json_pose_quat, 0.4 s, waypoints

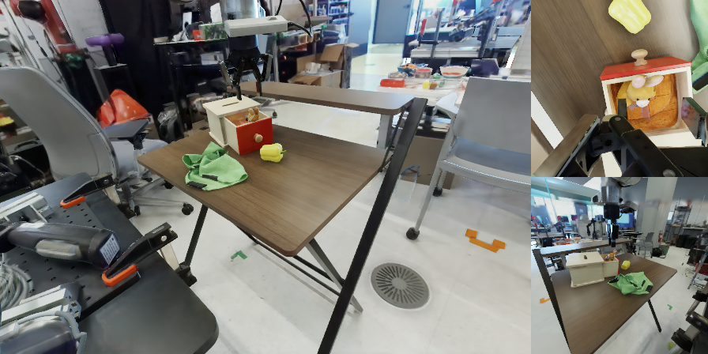R 739 115 164, 0 0 -100, -94 35 0, 55. Camera 287 -451 335, 55 65 -52, 72 -68 -9
{"arm": {"position": [0.739, 0.115, 0.164], "rotation": [0.002, 0.570, -0.822, 0.000], "gripper": 0.055}}

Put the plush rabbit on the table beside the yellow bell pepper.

{"arm": {"position": [0.744, 0.117, 0.094], "rotation": [0.003, 0.602, -0.798, -0.001], "gripper": 0.056}}
